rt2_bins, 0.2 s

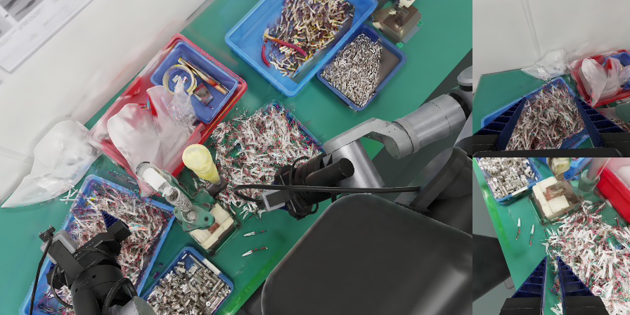R 181 -104 65, 23 49 -84, 90 -43 -1, 22. L 431 220 216, 78 -12 -61, -17 -99 -2, 103. Camera 197 8 1007, 13 -14 -98, -74 -67 0

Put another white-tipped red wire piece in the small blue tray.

0 117 145 122 130 125 139 201 128 128 128 128 128 128 0
